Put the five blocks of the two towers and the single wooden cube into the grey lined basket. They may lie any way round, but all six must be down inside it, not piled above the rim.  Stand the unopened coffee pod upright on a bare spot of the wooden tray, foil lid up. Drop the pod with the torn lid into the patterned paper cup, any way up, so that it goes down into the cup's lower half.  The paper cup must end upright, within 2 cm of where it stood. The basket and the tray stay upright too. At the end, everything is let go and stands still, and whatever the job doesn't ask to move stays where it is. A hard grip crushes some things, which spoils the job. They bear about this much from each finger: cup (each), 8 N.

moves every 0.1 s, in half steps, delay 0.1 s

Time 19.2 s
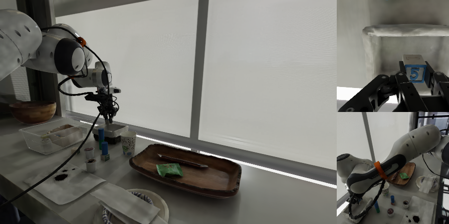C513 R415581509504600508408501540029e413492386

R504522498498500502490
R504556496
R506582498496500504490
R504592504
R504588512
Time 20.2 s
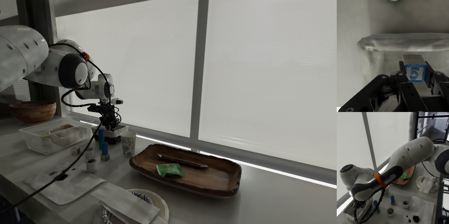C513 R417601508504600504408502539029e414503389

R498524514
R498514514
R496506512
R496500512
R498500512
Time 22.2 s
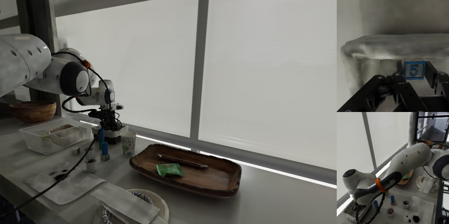C513 R417607510503600507408500539037e413508390

hold
hold
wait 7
R500474498
R500450498
R500412498
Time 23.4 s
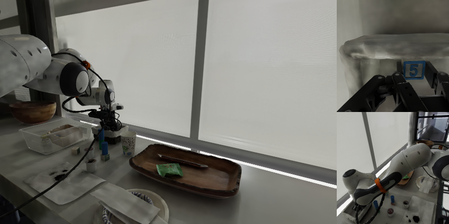C513 R417604510503600507408500539037e413506389

R498380494
R502362472
R505358450
R511390418496498500506
R517424390496498500506
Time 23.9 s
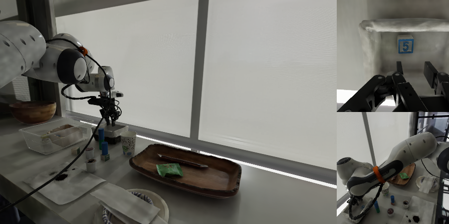C513 R417583510503600509408499540039e414495386

R519450376
R519472368500498500507
R515482362502498500507
R513486358504498500505
R512490356504498498507
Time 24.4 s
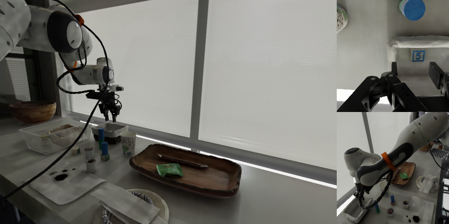C513 R423577493504600508408500540051e416473375

R510492354504496498507
R508494356504496498505
R509498358506496498508
R509500360506496498508
R511502362506496498505
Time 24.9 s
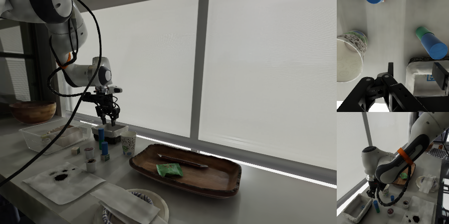C513 R426578477505599510409500541066e417461364

R509512366506496498500
R509520368506496498500
R507526378504494500500
R503534400504494500500
R499536424504494500500
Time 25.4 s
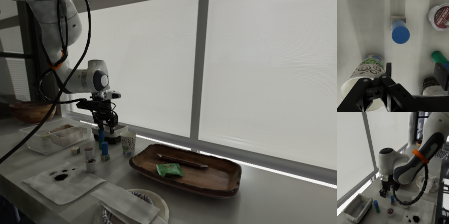C513 R429584459505599511409500541065e417454356

R495534442504494498500
R492520458504494498500
R492508470504494498500
R494500476504494498500
R494498480504494498500
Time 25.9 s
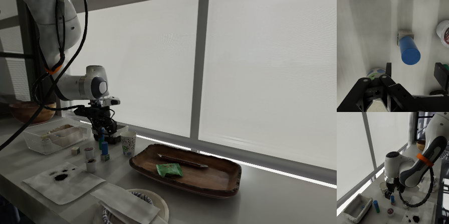C513 R429588455505599511409500541065e417453354

R494496478504494498500
R494498478502494498500
R494508478502494498500
R496514482
R498520488
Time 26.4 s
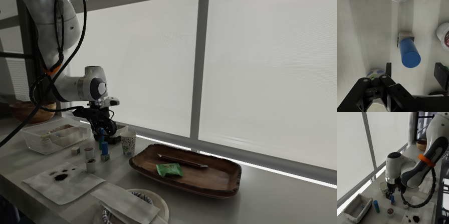C513 R429589453505599513408500539065e417452354

R500522492
R500516496
R500520500
R500524502
R502528504
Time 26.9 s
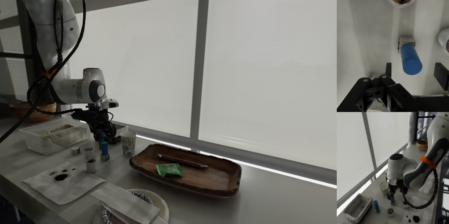C513 R428591452505599513408500538065e417453354

R502528504
R502524504
R502518504
R502514506
R502510506
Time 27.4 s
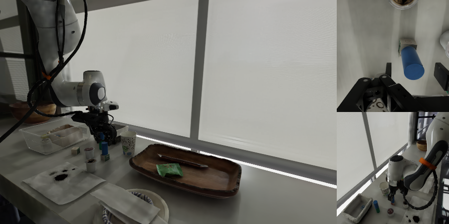C513 R429593451505599513408500538065e418454355

R500510506
R500510506
R500508506
R502504506
R502500506
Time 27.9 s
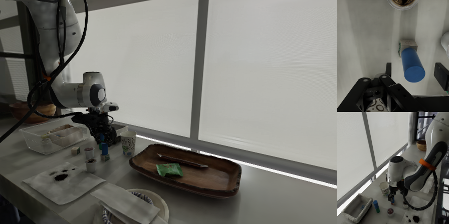C513 R428595451505599513408500539065e418454356

R502498506
hold
hold
hold
hold
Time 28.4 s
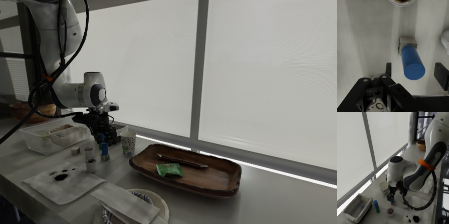C513 R429595452505599513408500539065e418454356

hold
R500500498498500500460
R500500498498500500460
R500500498498500500460
R500500498498500500460
R500500498498500500460
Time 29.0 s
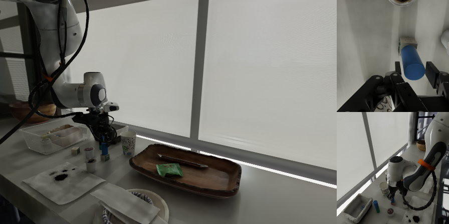C513 R429595452505599513408500539032e418454357

R500500498500500500468
R498500498500500500471
R498500498500500500471
R498500498500500500471
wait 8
R498472498
R498444498
R496400506
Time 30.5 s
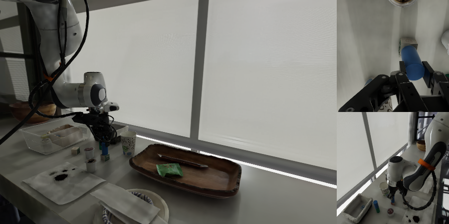C513 R429594452506599512408500539029e417453355

R494362514
R481356548
R469366578
R463408592
R459444600
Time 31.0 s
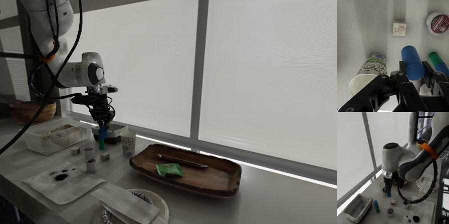C513 R425569462508599513408502539029e415450350

R459472600
R467492584
R469500588
R469502594
R467498604
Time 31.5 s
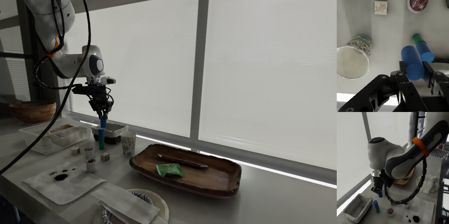C513 R420566476507599513408501539029e414455357

R471498588
R471500592
R471502596
R469500606
R475502590
